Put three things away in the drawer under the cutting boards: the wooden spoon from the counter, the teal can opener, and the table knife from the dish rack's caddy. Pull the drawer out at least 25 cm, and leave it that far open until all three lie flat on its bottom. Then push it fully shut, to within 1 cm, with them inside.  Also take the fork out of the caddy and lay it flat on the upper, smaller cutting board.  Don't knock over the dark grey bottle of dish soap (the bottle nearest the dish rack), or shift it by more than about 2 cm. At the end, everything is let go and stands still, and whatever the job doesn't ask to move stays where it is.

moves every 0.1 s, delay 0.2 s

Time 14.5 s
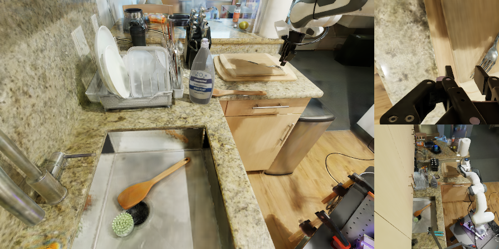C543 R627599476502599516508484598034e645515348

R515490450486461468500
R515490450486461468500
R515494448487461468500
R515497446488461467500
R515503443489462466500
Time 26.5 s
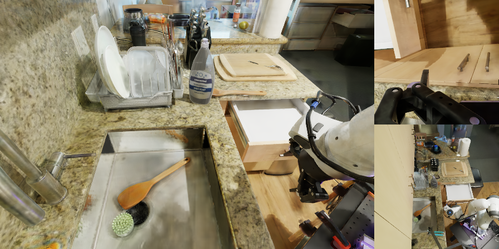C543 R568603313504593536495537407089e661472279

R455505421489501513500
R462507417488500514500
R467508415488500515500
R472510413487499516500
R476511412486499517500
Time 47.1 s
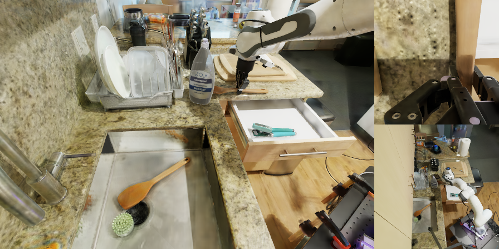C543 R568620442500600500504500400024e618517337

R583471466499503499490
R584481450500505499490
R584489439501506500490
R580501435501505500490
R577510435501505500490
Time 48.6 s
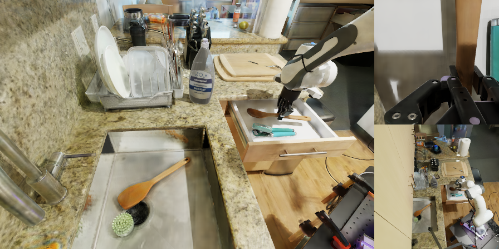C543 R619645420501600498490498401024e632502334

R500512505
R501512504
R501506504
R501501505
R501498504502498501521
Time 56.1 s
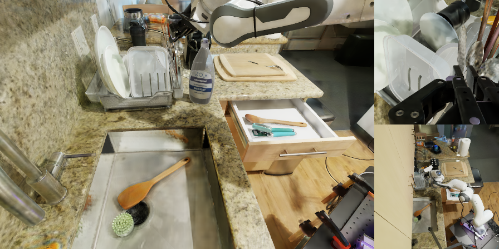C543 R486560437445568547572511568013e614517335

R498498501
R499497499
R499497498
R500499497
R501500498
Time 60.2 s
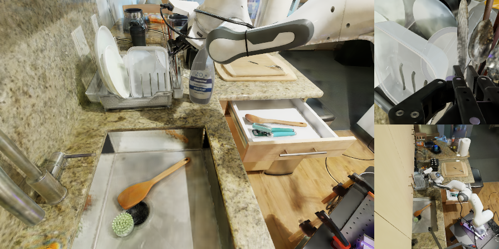C543 R484574439445569546573514566013e613528339

R499506512
R501505512
R501504511
R500502510
R500497509
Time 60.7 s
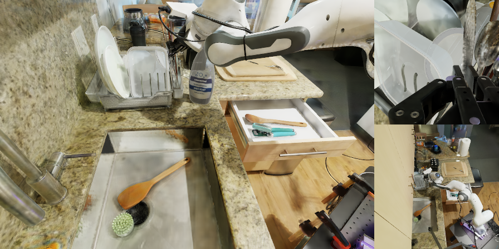C543 R482576439444569546572514568013e612532340

R500494507
R500494504
R499495501
R498497499
R499499498
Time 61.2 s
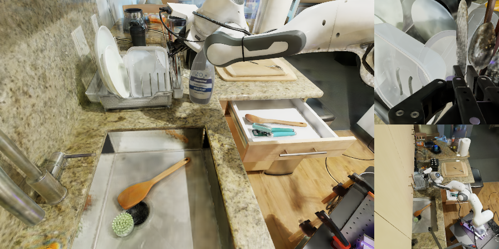C543 R483576442444568547573515567013e612535340

hold
hold
R502501500
R502501501
hold
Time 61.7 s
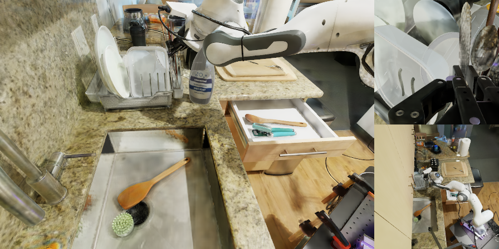C543 R482575441444568547573515567013e611535340

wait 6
R499501500
R498503501
R497504502
R496506503
R495505504
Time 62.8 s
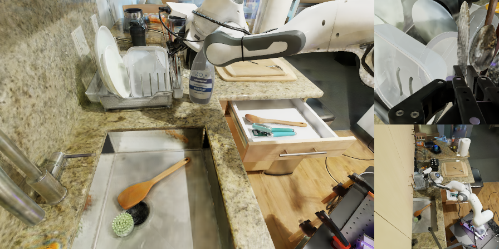C543 R482576442444568547573513567013e611536340

R494505504
R493504503
R492503502
R493502502
R493502501
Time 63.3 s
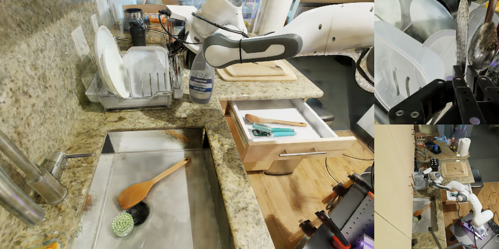C543 R482578443444568547573513567013e610538340

R493503501
R493503501e492521497
R493503500e493519498
R494503500
R494503500
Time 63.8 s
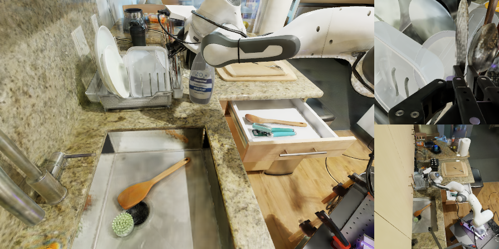C543 R482578443445569547573512568013e609540339

R495503500
R495503500
R495503499
R495503499
R496503499
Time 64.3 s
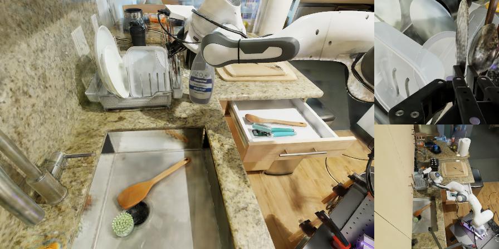C543 R481578444444569547573513568013e608542339

R496503499
R496503499
R496503499
R500496497
R504490496500500500500
R505484494501501501506
R507479493502501502506
R506478495504503504500
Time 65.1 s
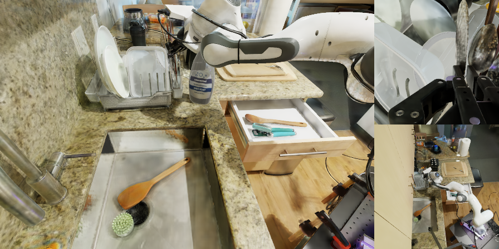C543 R481577444444568547572513568014e609542340

R504479496505504506500
R503484498506505506500
R503487499506506506500
R503488500506506507500
R502486500506506507500
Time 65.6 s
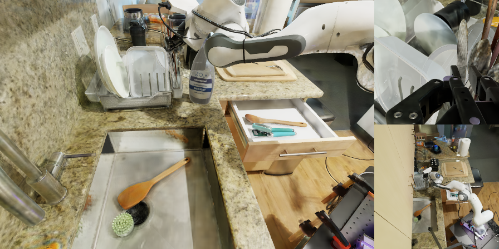C543 R481571443442562552573512567020e612536341

R501486500506506507500
R501486500506506507500
R500489500506505507500
R499492501505504506500
R499495502504503506500
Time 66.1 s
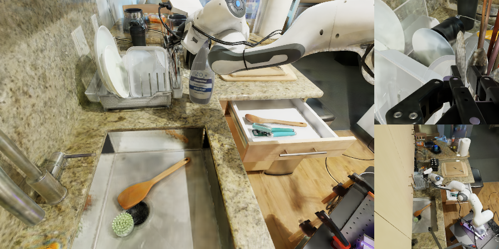C543 R480567444441553561576512564020e612535340

R498496504503503505500
R498495504503503505500
R497495504503503505500
R497496503502502505500
R497496502501501505500
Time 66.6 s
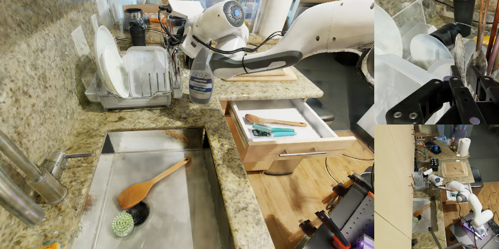C543 R480568445441548565578511562020e611535340

R497496502501501504500
R498496502500501504500
R498497502500501504500
R498498501500500503500
hold
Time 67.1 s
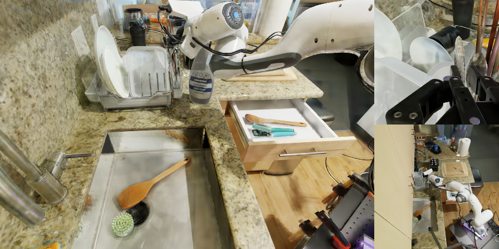C543 R479567446441546566578512561020e610536339

hold
hold
hold
hold
hold
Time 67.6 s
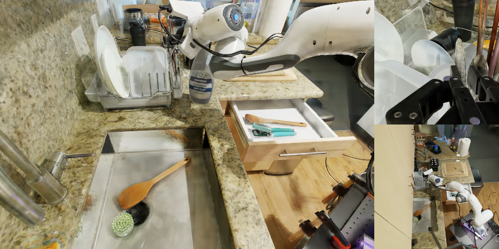C543 R479567446440545566578514561020e609537339

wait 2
R499501502
R497502503
R496503505
R495505505
R495506505
R495507505
R496506506
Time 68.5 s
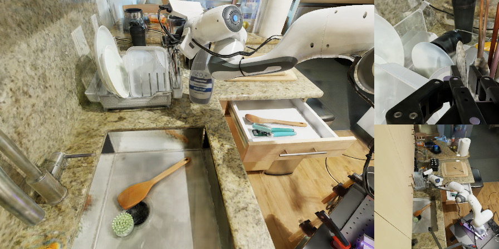C543 R478566447439543567578514562020e608540339

R496506506
R497506505
R498506505
R499506504
R499506504
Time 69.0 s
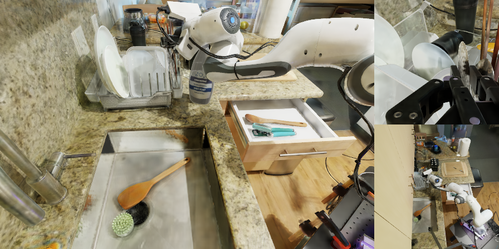C543 R476568448439543567577514562020e606546338

R500506503
R500506503
R501505502
R502504502e497506497
R502504502
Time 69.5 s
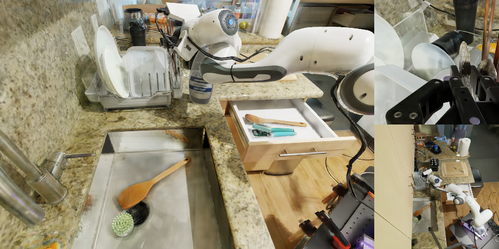C543 R476568449439542567577514562020e604551336

R503504503
R503503503
R502503502
R502502502
R502502501e502496502
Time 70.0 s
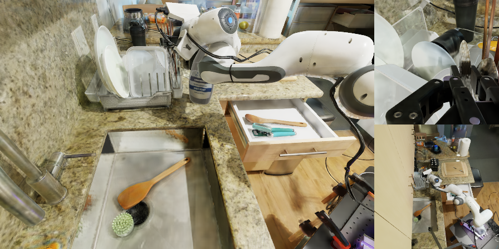C543 R476569449439544566578514562020e603553335

R502502501e502496502
R501502501
R501501501
Re502496502
Re503495503
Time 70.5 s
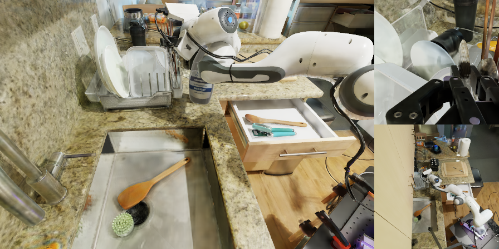C543 R476569449440545566578513562019e603554335

hold
hold
hold
hold
hold
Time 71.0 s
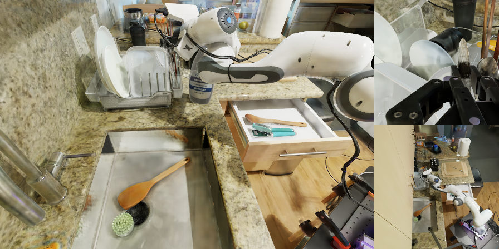C543 R476570449440545567578513561019e602554335

hold
hold
hold
hold
hold
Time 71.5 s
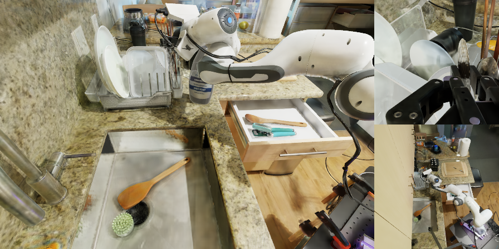C543 R476570449440545566578513561019e603553335

hold
hold
hold
R500499500501500501481
R500499500501500501481
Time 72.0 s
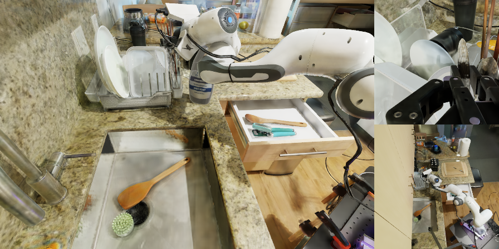C543 R476570449440545566578513562019e603552336

R500500500501500501484
R499500498500501500493
R498499498500501500494
R498499498500501500494
R498500498
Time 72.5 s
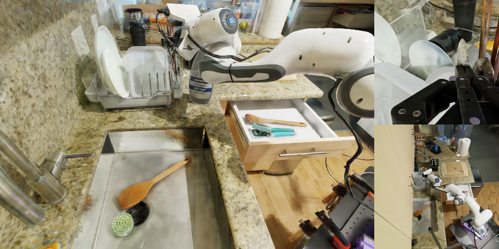C543 R477570450440544566577513562007e604552336

R498500498
R498500498
R498500498
R498500498
R498500498
